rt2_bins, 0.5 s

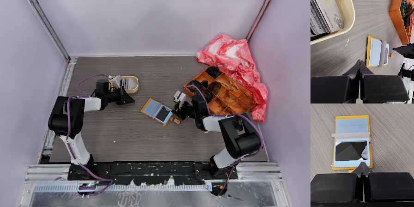R 312 -114 45, 49 76 -44, 84 -54 0, 0. L 384 113 44, 45 -76 -48, -29 -63 72, 0. Camera -158 -29 966, 49 1 -87, -1 -100 -2

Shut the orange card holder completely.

0 128 128 128 128 128 128 255 129 130 123 122 130 130 255
